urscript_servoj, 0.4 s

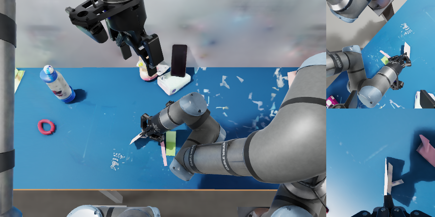R joints -34 -112 -132 6 109 102, 346 150 48, 1 59 -81, -65 -61 -45, 2. L joints -89 -80 -73 -126 83 -134, 327 119 492, -15 -12 -98, 70 69 -19, 88. Camera -19 59 913, 49 1 -87, 1 -100 -1
servoj([-0.5881, -1.9556, -2.3044, 0.1045, 1.8968, 1.7830]) # right
rq_move(250) # right
servoj([-1.5604, -1.3879, -1.2763, -2.2056, 1.4542, -2.3335]) # left
rq_move(0) # left

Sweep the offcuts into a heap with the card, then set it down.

servoj([-0.5587, -1.9028, -2.3991, 0.1528, 1.8634, 1.8299]) # right
rq_move(254) # right
